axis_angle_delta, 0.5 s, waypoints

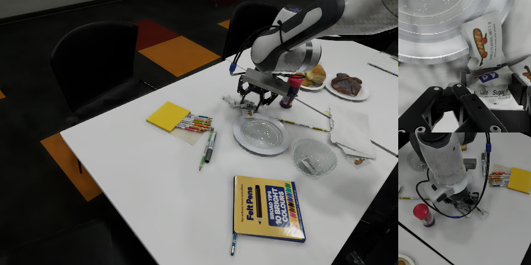R 715 -82 18, 13 8 -99, 83 53 15, 55. Camera 258 536 591, 54 -46 -70, -59 -80 8

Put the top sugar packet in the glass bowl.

position: -0.1 0.0 0.1; rotation: 0.38 0.03 0.92 0.8; gripper: 4.2
